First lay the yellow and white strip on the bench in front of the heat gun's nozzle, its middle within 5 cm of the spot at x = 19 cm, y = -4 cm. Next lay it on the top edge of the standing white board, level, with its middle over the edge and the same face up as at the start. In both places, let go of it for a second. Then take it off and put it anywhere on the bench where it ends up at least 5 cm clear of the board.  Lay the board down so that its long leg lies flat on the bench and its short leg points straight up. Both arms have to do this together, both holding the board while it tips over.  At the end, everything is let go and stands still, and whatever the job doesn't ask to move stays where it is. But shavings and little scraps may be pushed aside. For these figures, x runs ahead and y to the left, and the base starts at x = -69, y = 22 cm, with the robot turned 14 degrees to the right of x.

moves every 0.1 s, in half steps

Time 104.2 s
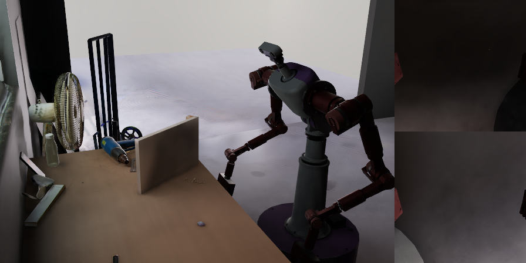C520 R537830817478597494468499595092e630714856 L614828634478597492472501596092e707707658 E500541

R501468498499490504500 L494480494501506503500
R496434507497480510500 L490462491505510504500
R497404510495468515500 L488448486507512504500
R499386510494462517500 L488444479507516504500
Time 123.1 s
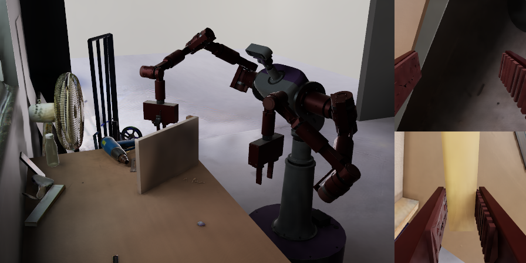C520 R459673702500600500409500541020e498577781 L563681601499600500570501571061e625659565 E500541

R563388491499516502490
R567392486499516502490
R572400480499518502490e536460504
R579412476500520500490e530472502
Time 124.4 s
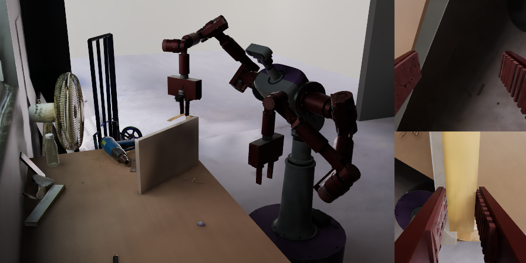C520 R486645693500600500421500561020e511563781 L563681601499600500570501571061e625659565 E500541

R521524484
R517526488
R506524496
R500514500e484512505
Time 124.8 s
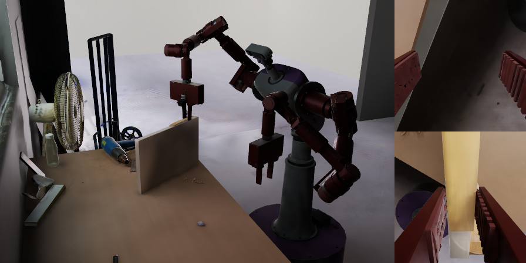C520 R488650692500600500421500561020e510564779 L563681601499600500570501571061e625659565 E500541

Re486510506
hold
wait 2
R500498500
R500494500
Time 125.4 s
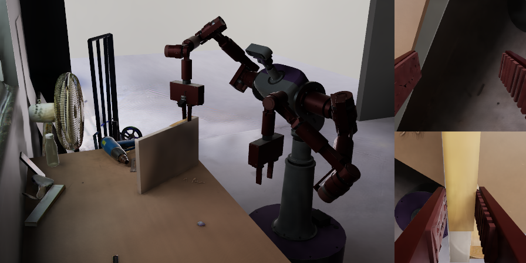C520 R488651691500600500421500561020e509565780 L563681601499600500570501571061e625659565 E500541

R500496500500500500521
R500498500500500500521
R500500500500500500507
hold
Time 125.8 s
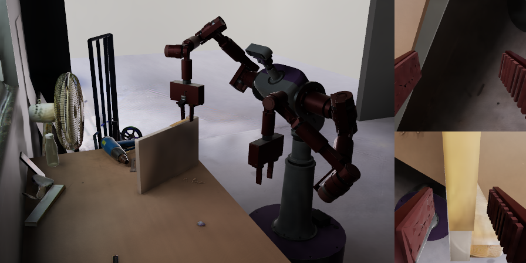C520 R488650692500600500421500561040e509565780 L563681601499600500570501571061e625659565 E500541

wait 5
R500502500
hold
hold
hold
hold
R500500500500500500472
R500500500500500500472
R500500500500500500491
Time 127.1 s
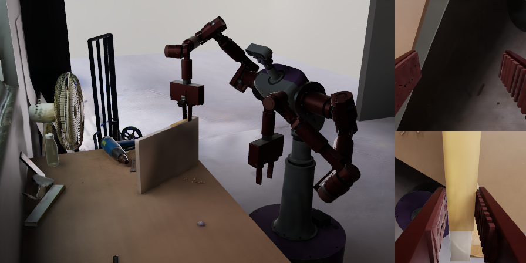C520 R488650692500600500421500561020e509565780 L563681601499600500570501571061e625659565 E500541

R500500500499500502493
R488478507500508500493
R475454515500516500493
R453478533500532500490
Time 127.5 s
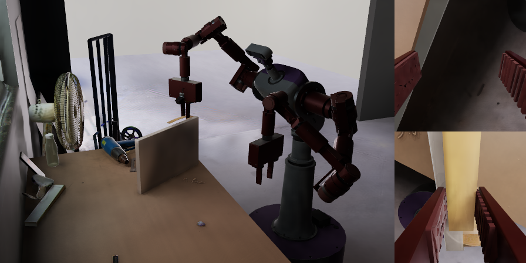C520 R485647694500600500427500568020e508565781 L563681601499600500570501571061e625659565 E500541

R435508546500546500490
R437552551499554502490
R443588552499560502490
R454608553500558500490e461524534
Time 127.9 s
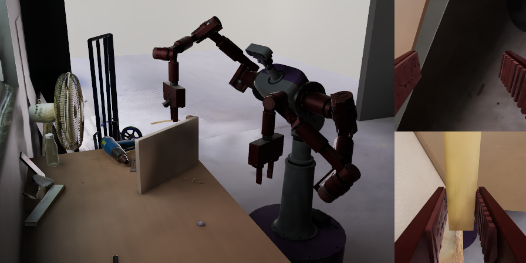C520 R472658704499600499462500593020e503566788 L563681601499600500570501571061e625659565 E500541

R465614549501556498490e462526528
R472618544500556500490
R474620543500556500490
R476620544500556500490
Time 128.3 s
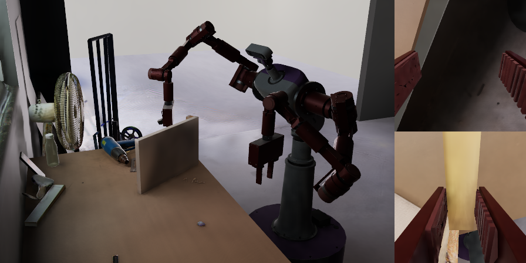C520 R465684713500600499506501600020e496572792 L563681601499600500570501571061e625659565 E500541

R480622541500556500490
R487608531500546500490
R492592525500534500490
R497566516501518498490
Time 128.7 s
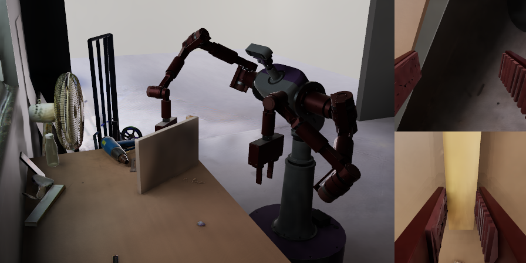C520 R461706720500600499537501593020e492579791 L563681601499600500570501571061e625659565 E500541

R497542505500508500490
R499522502500504500523
R502506501500500500523
R500498500500500500508
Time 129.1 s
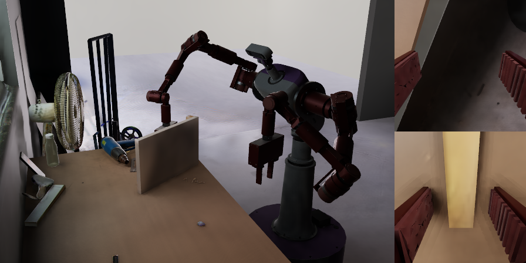C520 R461710721500600499540501592042e490581791 L563681601499600500570501571061e624659565 E500541

hold
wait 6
R505478498496500494500 L483490525
R508458497495502488500 L467482549
R515456496489508477507 L450472574501500503500e429460514
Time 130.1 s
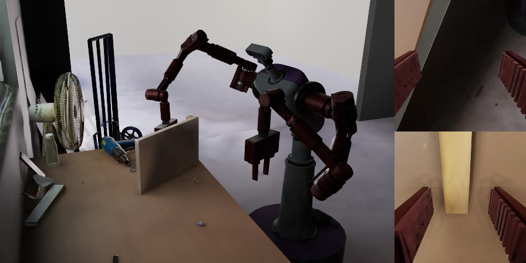C520 R464706720507600497540500592044e489582794 L559679609499600501570500572061e617657567 E500541

R523460494484510465507 L440466591e417448519
R529456492478514458507 L436464593503500504500
R530452493476516455505e454564584 L435464595
R534446490474516454506e458574586 L433462596503500504500
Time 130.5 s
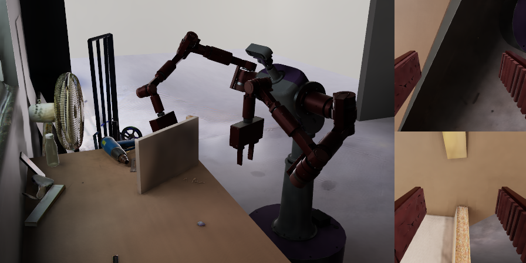C520 R470694718536591479549501587055e482590809 L545671629497600503569500573061e598648574 E500541

R535444488474516454505 L434464599e418444549
R533446492472516457500 L434464599503500504500e423440553
R534448490471516459500e481568575 L435462597503498504500
R523458494478514467500e483568565 L436462598503498504500
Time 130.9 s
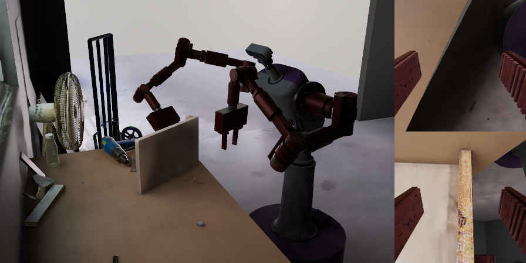C520 R476683716557569456559501580058e477603824 L531663650495600505568500573061e581637587 E500541

R519470494483510476500 L435464597503498504500
R509486500490504488500 L435464597503498504500
R503496499 L436462600503498504500
Re496534513 L436460598502498505500
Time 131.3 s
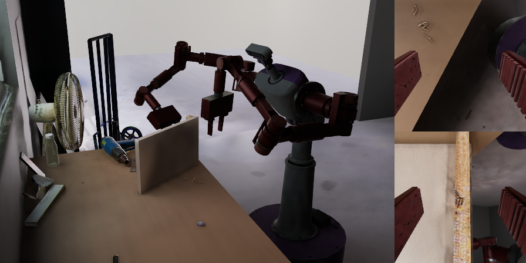C520 R478680715561562451562501579058e476609829 L517655671492599507567500575061e568627604 E500541

Re494542517 L437460596504498506500
L436462598505498504500
R500504504 L435464597505496504500e466460597
R498504504 L435474597505496507500e474466594
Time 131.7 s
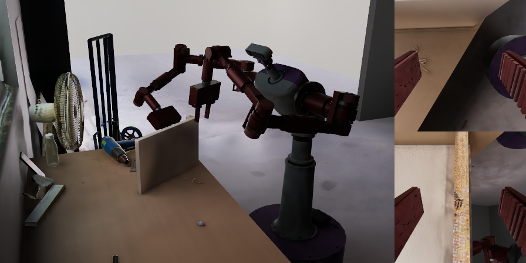C520 R478680716562561451562501579058e475613831 L505649689489599510565500576061e561619621 E500541

Re496542513 L437482596505496507500
Re496546513 L451492578504496506500
L461502561504498506500
L480502532
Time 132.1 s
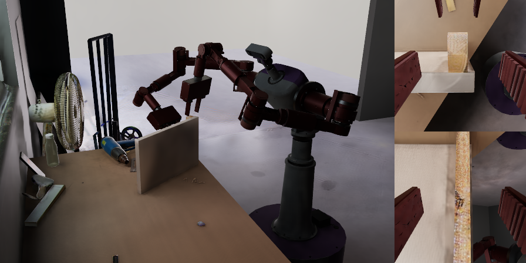C520 R478680715562561451562501579058e475617832 L493647707483598514563500578061e558614636 E500541

L496500507e501488503
Le502488496
hold
hold
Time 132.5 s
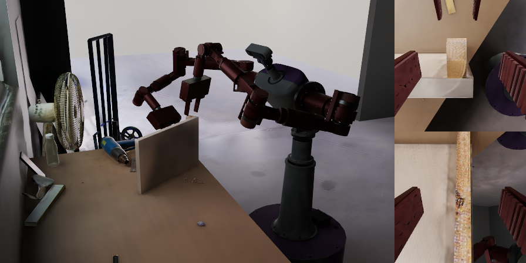C520 R478680715561561451562502579058e475618832 L492647707483598513563500578061e558612637 E500541

hold
hold
hold
hold
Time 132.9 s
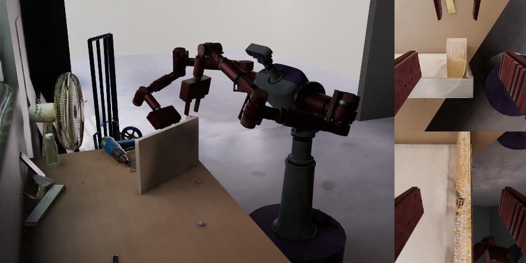C520 R478680715561561451562502579058e475619832 L492647707483598513563500578061e558613637 E500541

R520516485 L496514500501500498491
R540534473 L494528499501498498491
R546542469501500498488 L495534502500500500488
R547544467501500498488 L494536504500500500490e503502490
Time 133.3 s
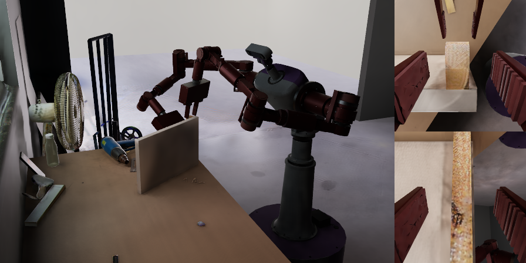C520 R485686710562561450562501578049e474621830 L491652708484598514562500578047e557615636 E500541

R541538471500500500485e496532489 L494536504500500500488e503496490
R532530476500500500488e498530490 L495534502500500500491
R515518487500500500474 L497518501500500500474
R504504497500500500477 L500506500500500500476
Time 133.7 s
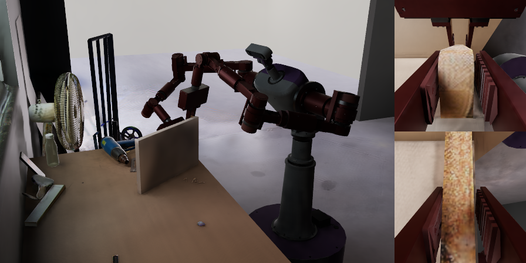C520 R491692706562561451562500578020e474626828 L490657708483598514562500578020e558616635 E500540

R500500500500500500492 L500500500500500500491
R500500500500500500495
R500500500500500500495
R500500500500500500495
R500500500500500500505 L500500500500500500506
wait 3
R504498497501500503500 L507498495
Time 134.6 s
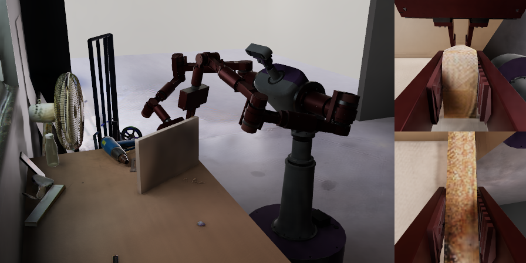C520 R491692706562561451562500578018e474625828 L490657708483598513562500578018e558616634 E500541

R504496495 L517496488
R508492493504500506500 L530494475
R514490489508500511500 L543492463e513492446
R519488485509500513500 L559498453e519498429
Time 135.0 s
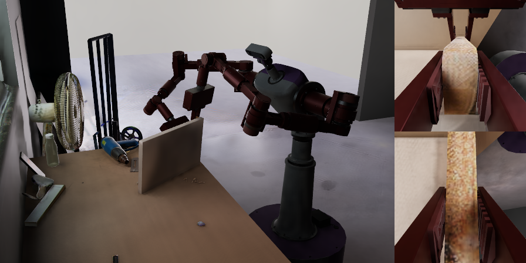C520 R494691704558567454562500578018e474621826 L498656703483598514563500578018e560616625 E500541

R522486482511500514500 L568502442
R527490480513500515500 L573512437
R529494476512498517500 L577520437
R532498475514498518500 L576534439
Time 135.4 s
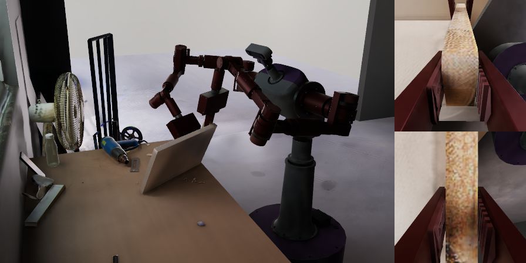C520 R500689700550577460562500578018e475612819 L514659691482597514563500578018e566622608 E500541

R532502475514500518500 L573544440e532564433
R530510475514500518500 L570556443e536574440
R529516476514500518500 L567568448
R528520478514500518500 L557576452
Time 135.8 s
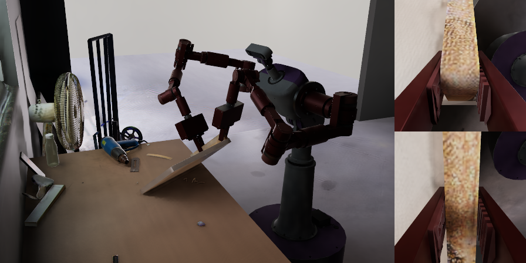C520 R507691695539587469562500579018e478603807 L529671678483598513562500578018e575636594 E500541

R528524480514500518500 L550582457
R524526483514500518500 L544584466
R519528485513500515500 L536584471e543582476
R516528486510498512500 L526578479e537582489
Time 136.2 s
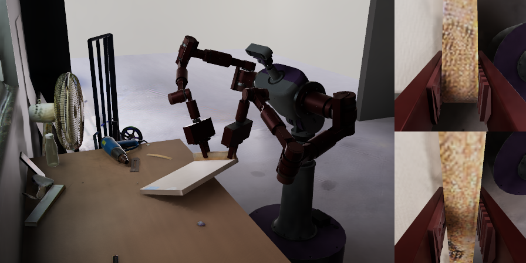C520 R511697691529593478561500579018e482596794 L538689671483598513562500578018e585650586 E500541

R513526491510500512500 L521572488
R510522494508500511500e520480463 L513556491
R506518496505500507500 L509546495
R504512497504500506500 L505532498e513538506
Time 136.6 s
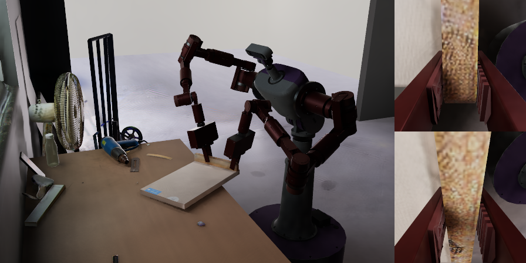C520 R513701689522596483561500579018e485594787 L540700669483598513562500578018e591659584 E500541

R501510498 L503522499e508536511
R500506500 L502512501
hold
hold
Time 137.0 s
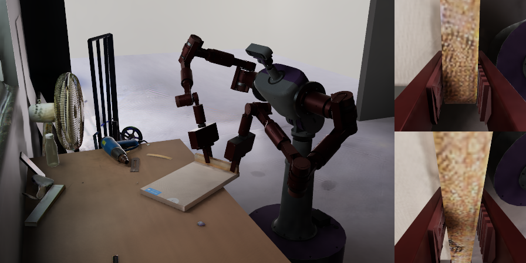C520 R513701689521596483561500579018e486593786 L541702669483598513562500578018e592663585 E500541

hold
R499502502500500500527 L500502500500500500527
R499502502500500500527 L500500500500500500527
R500500500500500500509 L500500500500500500509
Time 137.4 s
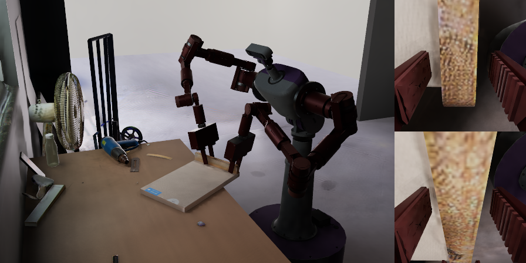C520 R513702689521596483561500579045e486593786 L541702669483598514562500578045e592663585 E500541

hold
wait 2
R496480505 L504478497
R490458506 L507458495
R489442508 L507440495
